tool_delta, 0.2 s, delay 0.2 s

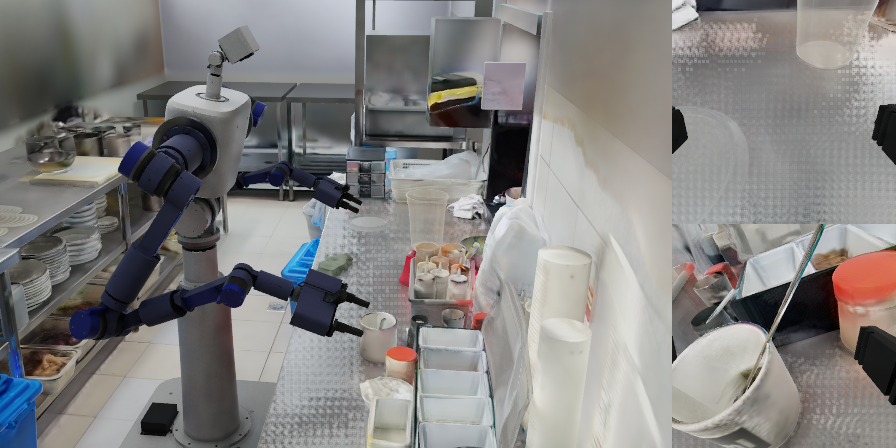R 55 720 1352, 94 34 -9, -20 31 -93, 82. L 71 736 2197, 89 43 -16, -16 -2 -99, 82. Camera 843, 0 34 94, 100 0 0

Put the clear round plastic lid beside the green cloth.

R500500500500500500500 L466480537488468508500
